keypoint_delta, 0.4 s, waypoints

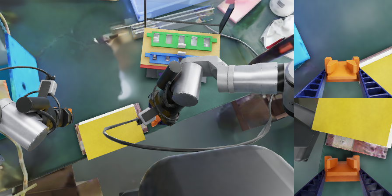R 27 891 151, -34 91 -23, -56 0 83, 56. L -286 829 145, 2 96 28, 100 0 -7, 56. Camera 919, 0 97 24, 100 0 0

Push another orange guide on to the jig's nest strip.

R500499501490499513508499486 L489472460500500481539500514
